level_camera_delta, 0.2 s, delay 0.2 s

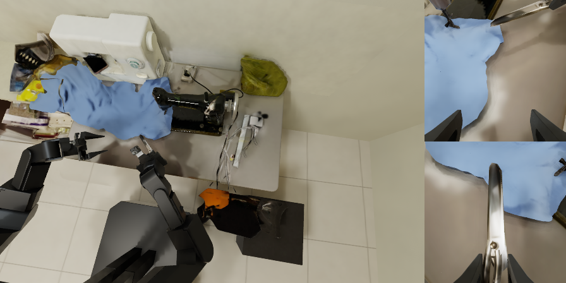R -260 800 168, -29 69 66, 82 -17 55, 21. L -458 772 205, 75 59 31, 24 20 -95, 58. Camera 891, 0 96 27, 100 0 0

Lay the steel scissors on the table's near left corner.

R480484510503467495479 L517488504503522504493
